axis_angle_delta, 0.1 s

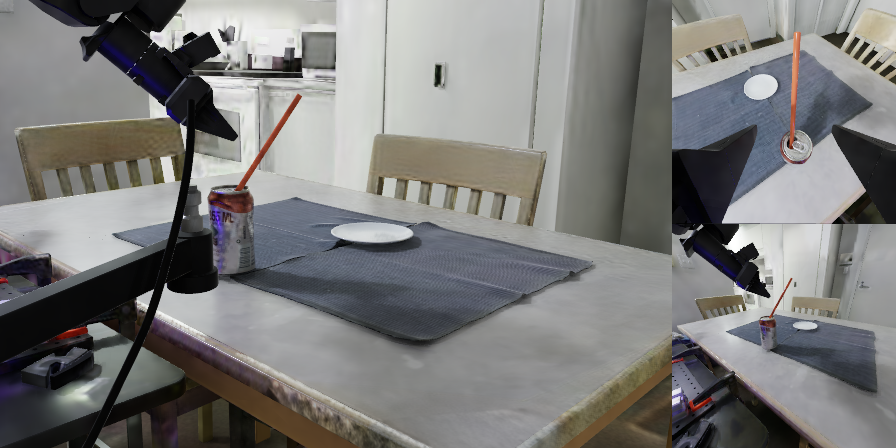R 388 -87 205, 65 -37 -66, -50 -87 0, 86. Camera -193 -878 318, 69 68 -25, 70 -71 1

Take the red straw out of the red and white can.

position: 1.0 -0.6 -0.7; rotation: 0.66 -0.65 -0.38 0.4
